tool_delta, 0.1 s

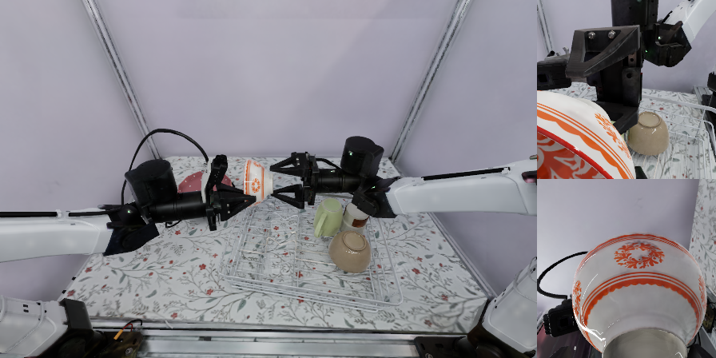R 13 312 363, -100 1 1, 1 100 -2, 73. L -45 321 317, 98 7 21, 21 -2 -98, 4. Camera 579, -1 64 77, 100 1 0

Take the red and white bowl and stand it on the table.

R500503500499500500502 L503501499499502500496
